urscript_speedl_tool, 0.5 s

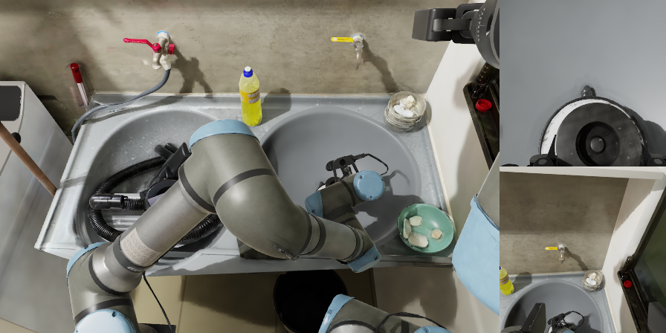R 237 267 356, 23 57 79, 97 -11 -20, 87. L 225 1092 634, -9 87 49, 95 -6 29, 60. Camera 996, -4 83 56, 100 5 0

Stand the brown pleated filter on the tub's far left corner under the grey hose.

speedl(in_tool([0.000, 0.000, 0.000, 0.00, 0.00, 0.00]), a=5) # right
rq_move(1) # right
speedl(in_tool([0.003, -0.002, -0.001, 0.00, 0.00, 0.00]), a=5) # left
rq_move(196) # left
